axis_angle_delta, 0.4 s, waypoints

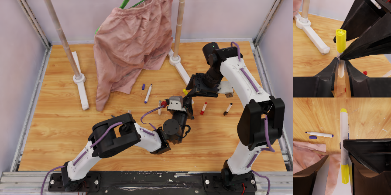R 323 -162 168, 2 25 -97, -100 5 -1, 34. L 306 -153 146, 95 -28 14, -31 -87 38, 12. Camera -171 -9 979, 50 3 -86, 0 -100 -3

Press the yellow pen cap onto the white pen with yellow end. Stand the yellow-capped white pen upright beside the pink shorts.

right position: -0.4 0.0 1.7; rotation: 0.90 0.36 0.24 1.6
left position: 0.0 0.0 -0.9; rotation: 0.92 0.38 0.00 3.0; gripper: 0.0
